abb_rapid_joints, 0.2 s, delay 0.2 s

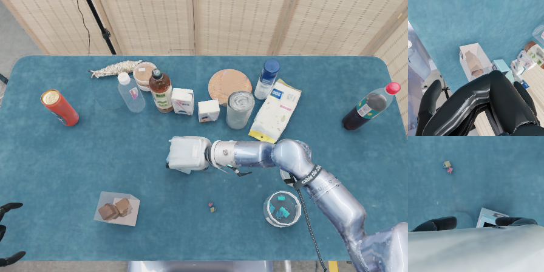R joints 63 -101 69 -51 -58 -48 -87, 425 38 129, -17 -4 -99, 4 100 -5, 52, tips -12 92 121, -24 134 140, -27 79 86, -39 82 70, -56 79 65. L joints 51 -110 -97 -101 37 -45 85, 243 406 205, 37 -54 -76, 91 5 41, 98, tips 14 74 134, 26 160 137, 30 80 88, 41 83 68, 58 79 64. Camera 235 -11 846, 36 2 -93, 4 -100 0
T_ROB_R: MoveAbsJ [63.0,-100.7,69.4,-51.4,-57.8,-48.0,-86.9], vmax, fine, tool0;
T_ROB_R: g_MoveTo 51.5;
T_ROB_R: Set_thumb [-12.4,91.6,120.5];
T_ROB_R: Set_index [-24.2,134.2,139.9];
T_ROB_R: Set_middle [-26.9,78.8,86.4];
T_ROB_R: Set_ring [-39.3,82.0,70.4];
T_ROB_R: Set_little [-56.0,78.8,64.8];
T_ROB_L: MoveAbsJ [51.3,-109.8,-96.9,-100.5,36.7,-45.3,84.9], vmax, fine, tool0;
T_ROB_L: g_MoveTo 98.4;
T_ROB_L: Set_thumb [13.9,73.8,133.9];
T_ROB_L: Set_index [25.8,160.1,137.1];
T_ROB_L: Set_middle [30.3,79.7,87.9];
T_ROB_L: Set_ring [40.8,82.7,68.3];
T_ROB_L: Set_little [57.5,78.8,64.3];

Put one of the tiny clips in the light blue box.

T_ROB_R: MoveAbsJ [59.2,-103.3,68.5,-49.8,-57.1,-54.1,-99.0], vmax, fine, tool0;
T_ROB_R: g_MoveTo 42.1;
T_ROB_R: Set_thumb [-11.8,93.8,117.7];
T_ROB_R: Set_index [-24.4,130.3,139.5];
T_ROB_R: Set_ring [-39.2,82.1,70.3];
T_ROB_R: Set_little [-55.9,78.8,64.8];
T_ROB_L: g_MoveTo 100.8;
T_ROB_L: Set_thumb [13.8,74.6,133.6];
T_ROB_L: Set_index [25.9,159.4,137.3];
T_ROB_L: Set_middle [30.3,79.7,87.8];
